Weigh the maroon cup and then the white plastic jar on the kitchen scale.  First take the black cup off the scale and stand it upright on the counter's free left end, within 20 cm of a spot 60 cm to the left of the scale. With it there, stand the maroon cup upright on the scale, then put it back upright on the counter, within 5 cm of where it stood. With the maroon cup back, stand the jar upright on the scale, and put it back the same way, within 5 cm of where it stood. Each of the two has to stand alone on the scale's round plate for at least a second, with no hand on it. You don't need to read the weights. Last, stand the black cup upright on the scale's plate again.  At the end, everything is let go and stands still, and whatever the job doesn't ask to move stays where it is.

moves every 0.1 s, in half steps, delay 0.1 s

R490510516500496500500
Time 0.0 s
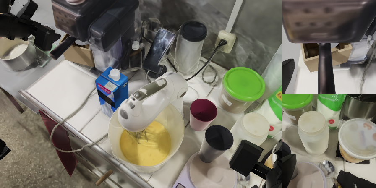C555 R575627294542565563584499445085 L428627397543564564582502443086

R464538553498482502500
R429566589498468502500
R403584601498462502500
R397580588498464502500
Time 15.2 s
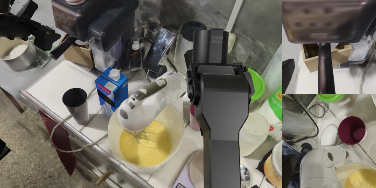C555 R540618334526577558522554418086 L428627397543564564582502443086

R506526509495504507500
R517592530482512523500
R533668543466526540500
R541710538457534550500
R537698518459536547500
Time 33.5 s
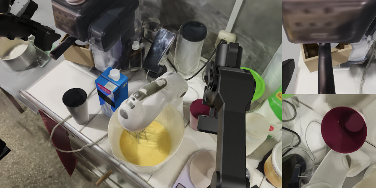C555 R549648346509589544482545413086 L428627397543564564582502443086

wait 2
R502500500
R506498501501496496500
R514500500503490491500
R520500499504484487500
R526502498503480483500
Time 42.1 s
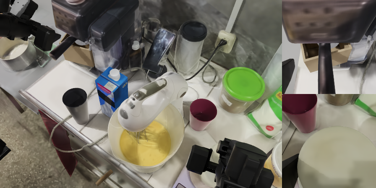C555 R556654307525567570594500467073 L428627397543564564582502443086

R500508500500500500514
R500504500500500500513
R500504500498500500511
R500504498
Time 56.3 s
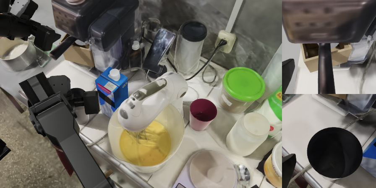C555 R446652352492568573599499511086 L428627397543564564582502443086

hold
hold
R499510506
R498520512
R498528514
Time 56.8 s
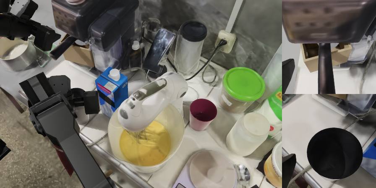C555 R446653353492567573599500511086 L428627397543564564582502443086

R498530514
R498518511
R498516511
R498520512
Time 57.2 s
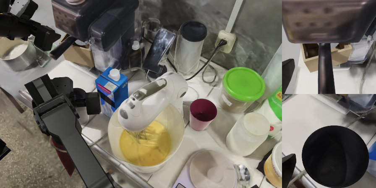C555 R446658355493568573599500510086 L428627397543564564582502443086

R496522513
R498522512
R498516511
R500516510
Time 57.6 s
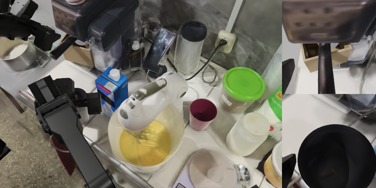C555 R446662357493568573599500510086 L428627397543564564582502443086

R499512508
R499512506
R496506503500498500472
R498502500500500500472
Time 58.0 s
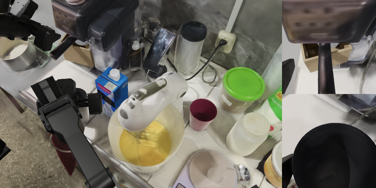C555 R446664359492568573599500510081 L428627397543564564582502443086

R498502500500500500482
R500502500500500500484
R500502500500498498484
R498504498500498498484
R502488498
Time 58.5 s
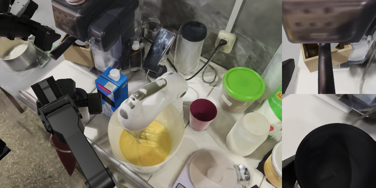C555 R446665359492567573599500511074 L428627397543564564582502443086

R501480496
R501470496
R503466495
R501476496
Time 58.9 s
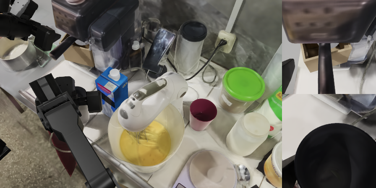C555 R446661358493568573599499511074 L428627397543564564582502443086

R502488498
R500496500
hold
hold
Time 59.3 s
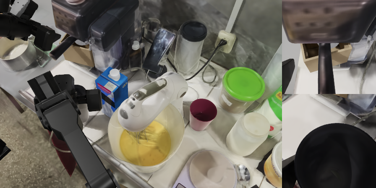C555 R446659358492568573599499511074 L428627397543564564582502443086

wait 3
R503488495
R509462482
R520430460500496500490
R532398438500494500490
R546380420502492500490
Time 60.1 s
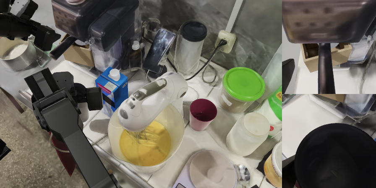C555 R449649353491568573599499512074 L428627397543564564582502443086

R555376402502490498490
R563378388502490498490
R571390379502490498490
R573404377502490498490
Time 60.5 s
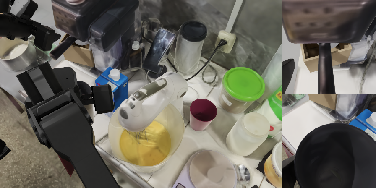C555 R460623333487566574598498518074 L428627397543564564582502443086

R568424385502492498490
R561444401500494498490
R548462423500494500490
R529480453
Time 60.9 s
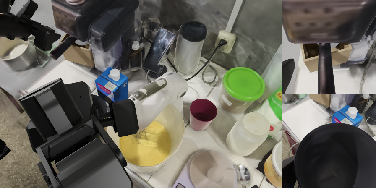C555 R473608312484566574597497524074 L428627397543564564582502443086

R511494482
hold
hold
hold
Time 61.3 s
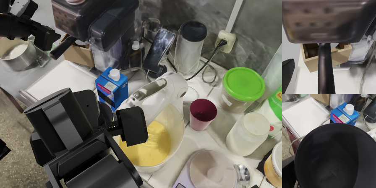C555 R476606308483566574597497525074 L428627397543564564582502443086

hold
R512504502500502498490
R552510510500512498490
R600522514500522498490
R640532512500532498490
R662544502500538498490
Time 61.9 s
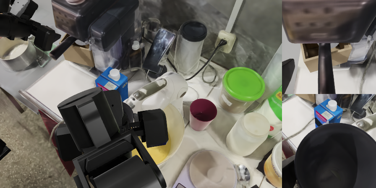C555 R490609310492566575599496514074 L428627397543564564582502443086

R668552485500540498490
R659556470500540498490
R636554462498536498490
R603544463498528498490
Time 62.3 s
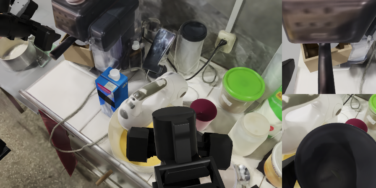C555 R523619306514567573599495486074 L428627397543564564582502443086

R561528474500516500490
R522512488
R504502497
hold
